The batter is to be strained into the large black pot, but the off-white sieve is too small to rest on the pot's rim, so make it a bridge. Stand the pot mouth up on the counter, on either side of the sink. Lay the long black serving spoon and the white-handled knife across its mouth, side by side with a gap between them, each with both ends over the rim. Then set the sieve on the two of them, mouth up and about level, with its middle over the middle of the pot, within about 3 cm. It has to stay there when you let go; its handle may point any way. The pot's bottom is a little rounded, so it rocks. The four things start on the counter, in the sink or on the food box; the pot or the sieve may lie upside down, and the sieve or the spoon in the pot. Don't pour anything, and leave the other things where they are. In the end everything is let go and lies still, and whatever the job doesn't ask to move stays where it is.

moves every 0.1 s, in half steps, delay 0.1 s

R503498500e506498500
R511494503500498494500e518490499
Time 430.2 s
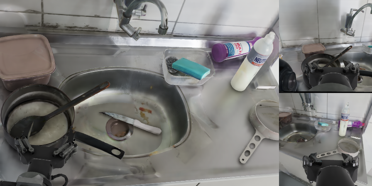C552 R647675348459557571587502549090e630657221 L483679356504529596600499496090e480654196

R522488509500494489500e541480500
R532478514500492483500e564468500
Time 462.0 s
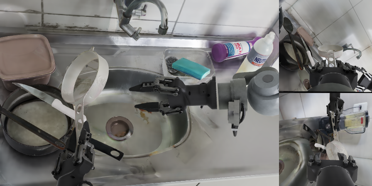C552 R527659367409541511460409511062e665578323 L500662347504510599562422505037e475643186

L482504495500484561490
L479504492498484562490e498504504
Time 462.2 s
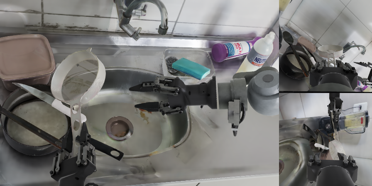C552 R527659368409541511460409511062e665578323 L497662347497510599579439509037e476643186

L462510481493484562490e492494497
L451512472489484561490
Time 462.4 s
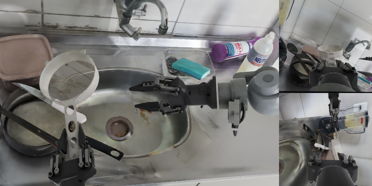C552 R527658368409541511460409511062e665578322 L494663345488510599590459515037e477643186

L443528460485482551490
L439538456483482543490
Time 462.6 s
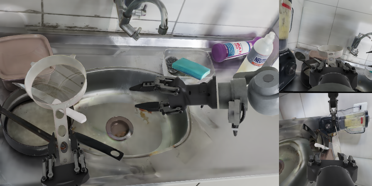C552 R527658368409541511460409511062e665578322 L488665342480511597595479522037e477641184

L463550472488490525490e489488494
L485552490497496508490e483504508
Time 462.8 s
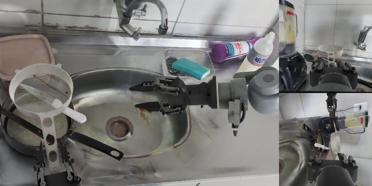C552 R527658368409541511460409511062e665578322 L483669338473513595596493529037e477640183

L499532501
L501512501
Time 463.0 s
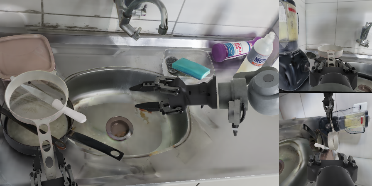C552 R527658368409541511460409511062e665578322 L482673337471513595595495530037e476640183

hold
hold
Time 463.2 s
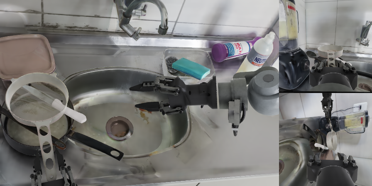C552 R527658368409541511460409511062e665578322 L482674337471513595595495530037e476640183

hold
hold
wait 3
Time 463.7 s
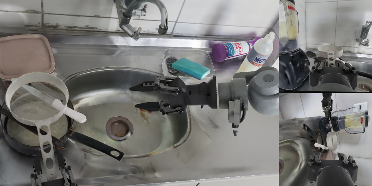C552 R527658368409541511460409511062e665578322 L482674337471513595595495530037e476640184

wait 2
L500518500
L500534500
L500546500
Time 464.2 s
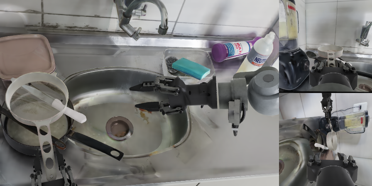C552 R527658368409541511460409511062e665578322 L482676337471512595595495530037e476641184

L501544501
L501536501
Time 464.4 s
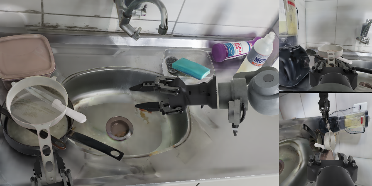C552 R527658368409541511460409511062e665578322 L482680338471512595595496529037e476642185

L503526500e488508511
L501514499e487504507
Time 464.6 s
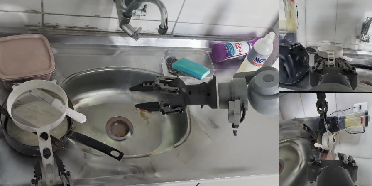C552 R527658368409541511460409511062e665578322 L482683338471512595595496530037e476643186

L500506500
hold
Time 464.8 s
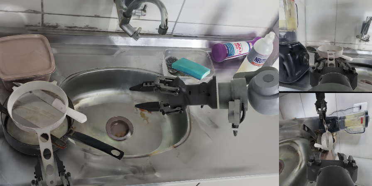C552 R527658368409541511460409511062e665578322 L482684338471512595595496529037e475643186

hold
hold
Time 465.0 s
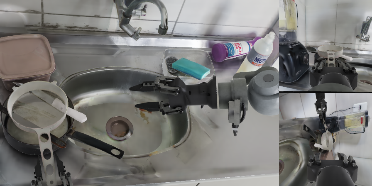C552 R527658368409541511460409511062e665578322 L482684338471512595595496529037e474643186

L500502500500500500525
L500502500500500500525
L500500500500500500522
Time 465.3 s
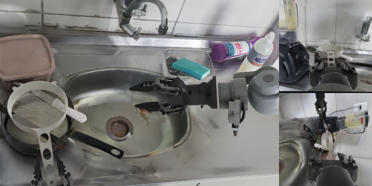C552 R527658368409541511460409511062e665578322 L482684338471512595595495529047e474643186

L500498500500500500507
L503482492
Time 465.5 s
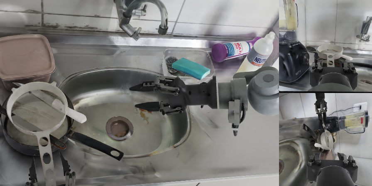C552 R527658368409541511460409511062e665578322 L482684338471513595595496529061e474643186

L505468485
L491448473500506500500
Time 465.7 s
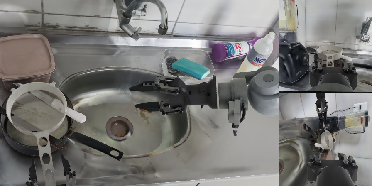C552 R527658368409541511460409511062e665578322 L482682337471512595595495529061e474642185

L477434467500512500500
L470440474501512501500
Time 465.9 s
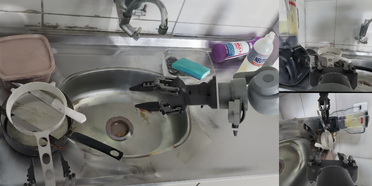C552 R527658368409541511460409511062e665578322 L481677334474513596596495527061e470637183

L472454482501510501500
L483478491
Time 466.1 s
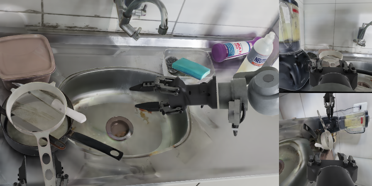C552 R527658368409541511460409511062e665578322 L478671332478512597597495522061e464630180

L494490497
hold
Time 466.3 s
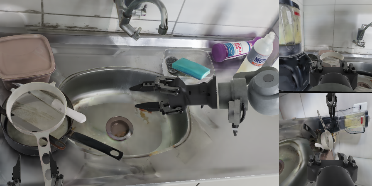C552 R527658368409541511460409511062e665578322 L477670331480512597598496521061e461627180

hold
hold
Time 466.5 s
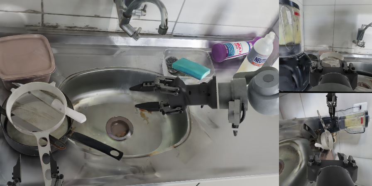C552 R527658368409541511460409511062e665578322 L477669331480512597598496521061e461627180

hold
hold
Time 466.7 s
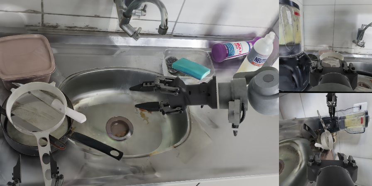C552 R527658368409541511460409511062e665578322 L477669331480512597598496521061e461627180

hold
hold
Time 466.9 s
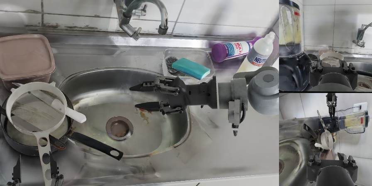C552 R527658368409541511460409511062e665578322 L477669331480512597598496521061e461627180

hold
hold
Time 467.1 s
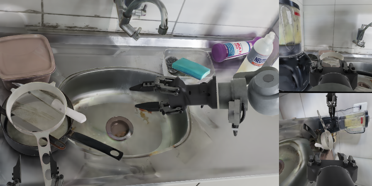C552 R527658368409541511460409511062e665578322 L477669331480512597598496521061e461627180

hold
hold
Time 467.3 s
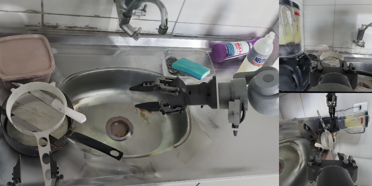C552 R527658368409541511460409511062e665578322 L477669331480512597598496521061e461627180

hold
hold
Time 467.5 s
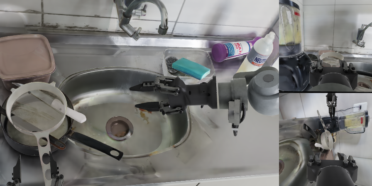C552 R527658368409541511460409511062e665578322 L477669331480512597598496521061e461627180

done
